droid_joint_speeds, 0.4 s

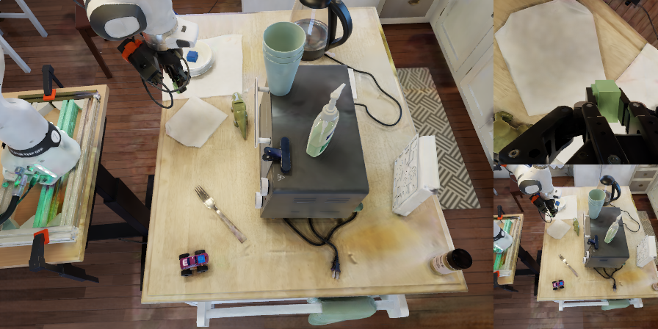R joints 7 -7 13 -152 2 147 -17, 397 138 111, 2 -2 -100, -58 81 -3, 24. Camera 562 -500 832, 1 45 -89, 100 -8 -2

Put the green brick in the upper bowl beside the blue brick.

[0.22, 0.40, 0.23, 0.43, -0.19, -0.06, -0.47, 1.00]
